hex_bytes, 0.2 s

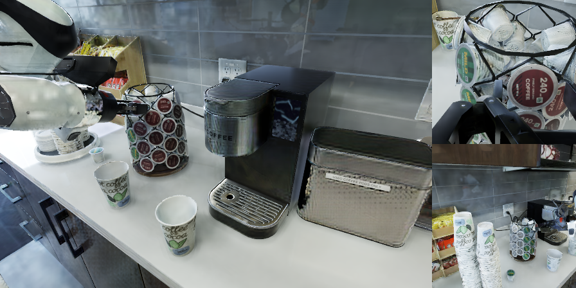R -231 226 631, 26 36 90, 96 -1 -27, 63. Camera 474, -1 48 88, 100 2 0

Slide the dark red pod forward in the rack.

7FF7F97FE800800800497
